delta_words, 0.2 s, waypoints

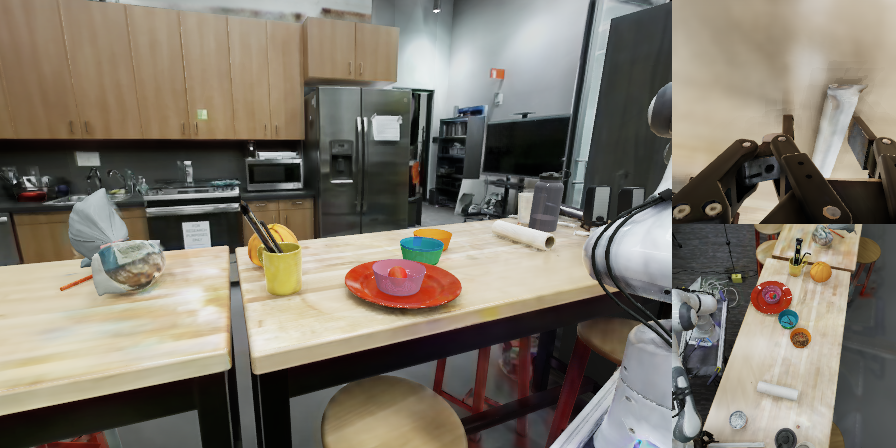R 977 314 944, -24 90 37, -83 0 -55, 44. Camera 330, 0 24 97, 100 1 0

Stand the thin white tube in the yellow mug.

R left 12 up 16 away 14 tipaway 0 close 1
